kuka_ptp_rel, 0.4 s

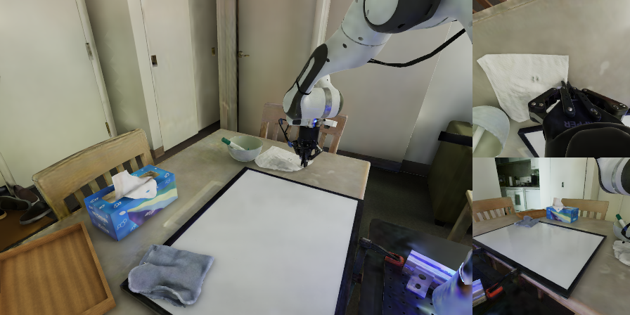R joints -32 41 -13 -106 16 144 -131, 452 -447 18, 0 0 -100, -96 27 0, 9. Camera 248 444 508, 45 -76 -47, -86 -51 0

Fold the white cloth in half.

PTP_REL {A1 0.68, A2 -4.99, A3 -0.81, A4 0.44, A5 -1.39, A6 -4.33, A7 0.43}
GRIP(0.3)
